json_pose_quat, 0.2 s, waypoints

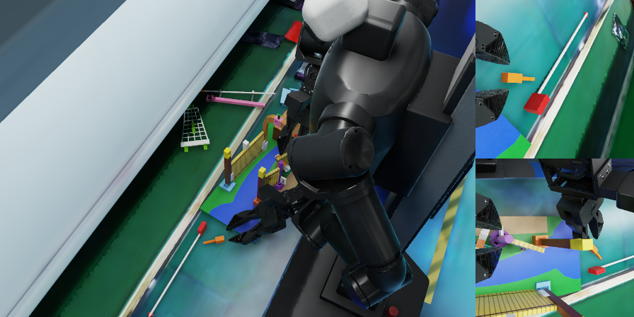R 161 -11 161, 10 50 -86, 98 -18 1, 20. L 213 232 36, 66 52 -54, 63 -78 1, 29. Camera -68 731 1265, 26 -50 -83, -89 -46 0
{"right": {"position": [0.161, -0.011, 0.161], "rotation": [0.168, -0.741, -0.617, -0.207], "gripper": 0.020}, "left": {"position": [0.213, 0.232, 0.036], "rotation": [0.154, -0.826, -0.295, -0.454], "gripper": 0.029}}

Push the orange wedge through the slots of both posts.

{"left": {"position": [0.225, 0.240, 0.028], "rotation": [0.154, -0.826, -0.291, -0.458], "gripper": 0.030}}
